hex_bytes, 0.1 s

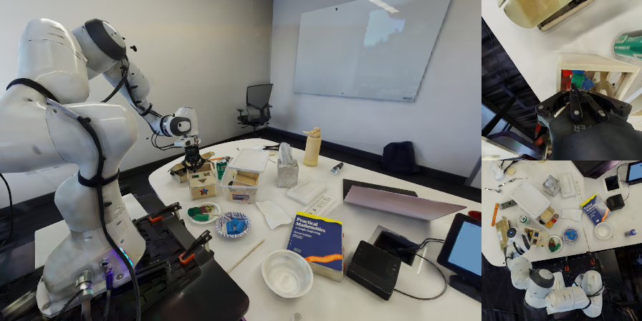R -258 517 901, 2 99 -15, 95 3 32, 0. Camera 631, -1 44 90, 100 2 0

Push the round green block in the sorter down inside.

8098097FB7F7807803FFF
